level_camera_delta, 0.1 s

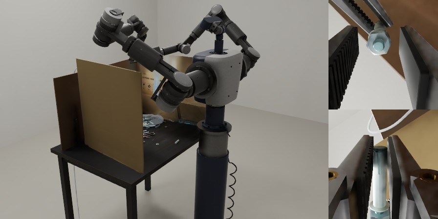R -200 392 1951, -91 20 -36, 35 83 -43, 10. L -190 359 1894, -26 54 80, -31 74 -60, 30. Camera 870, 0 34 94, 100 0 0

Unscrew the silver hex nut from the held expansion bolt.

R500500500500500500490 L499499500487526540502
